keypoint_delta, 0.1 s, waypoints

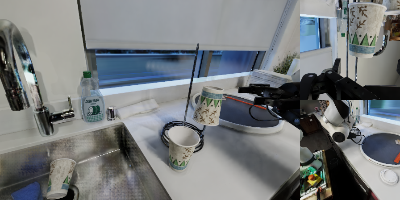R 304 142 385, -98 11 13, -13 0 -99, 85. Camera 352, 2 41 91, 100 -5 0

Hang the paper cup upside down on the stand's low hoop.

R502499498500502503499501503
